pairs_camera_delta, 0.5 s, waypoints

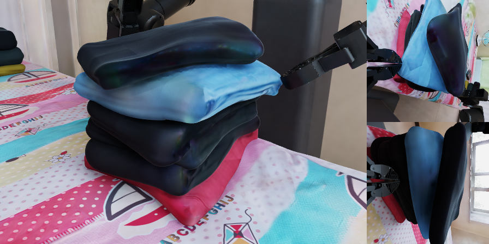R -71 -84 835, 41 67 -62, -90 16 -41, 0. L 188 -74 684, -78 45 44, 30 -34 89, 0. Camera 331, 0 -93 -36

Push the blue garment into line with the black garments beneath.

R: position x=+4 y=+0 z=-1 rotation rx=-0.1 ry=-0.3 rz=-0.5 | L: position x=-7 y=-8 z=+17 rotation rx=+0.3 ry=-0.1 rz=+0.1
